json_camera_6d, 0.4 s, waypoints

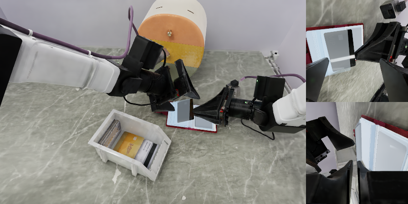R 137 26 589, -85 -16 49, 26 69 67, 10. L 89 -4 575, 72 11 68, 67 -37 -65, 91. Camera 501, 3 -66 -75
{"right": {"position": [0.137, 0.026, 0.589], "rotation": [0.450, -0.705, 0.549, 0.259, 0.691, 0.675], "gripper": 0.010}, "left": {"position": [0.089, -0.004, 0.575], "rotation": [-0.182, -0.923, 0.339, 0.668, -0.369, -0.646], "gripper": 0.091}}

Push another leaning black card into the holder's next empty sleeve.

{"right": {"position": [0.133, 0.033, 0.596], "rotation": [0.435, -0.751, 0.496, 0.459, 0.659, 0.596], "gripper": 0.020}, "left": {"position": [0.096, 0.014, 0.588], "rotation": [-0.166, -0.917, 0.364, 0.682, -0.373, -0.629], "gripper": 0.092}}
